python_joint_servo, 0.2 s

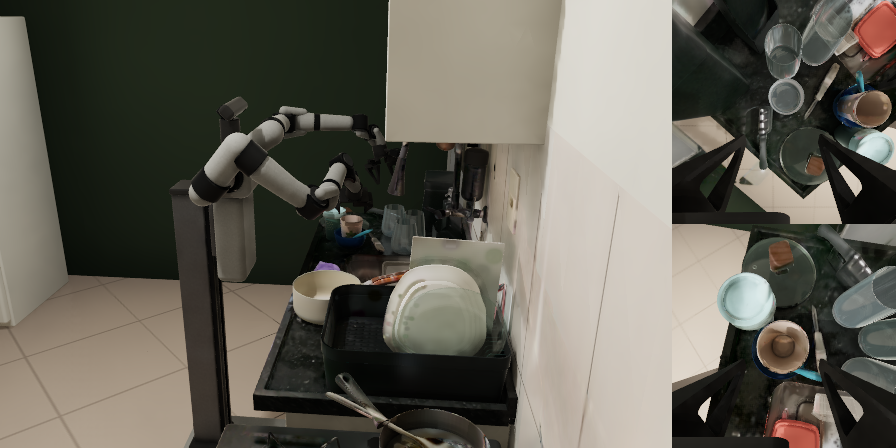R joints -46 -15 -64 -89 7 66 -45, 331 310 145, -10 53 -84, 98 18 0, 89. L joints -36 85 -21 -90 23 33 -74, 446 501 211, 24 -24 -94, -70 -72 0, 89. Camera 499 -1749 847, -10 93 -34, 99 11 0
right.servo_j([-0.805, -0.270, -1.116, -1.556, 0.115, 1.149, -0.789])
right.gripper.move(0.089)
left.servo_j([-0.624, 1.478, -0.359, -1.579, 0.395, 0.585, -1.284])
left.gripper.move(0.089)

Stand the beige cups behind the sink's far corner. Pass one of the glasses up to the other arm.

left.servo_j([-0.690, 1.429, -0.466, -1.531, 0.415, 0.561, -1.234])
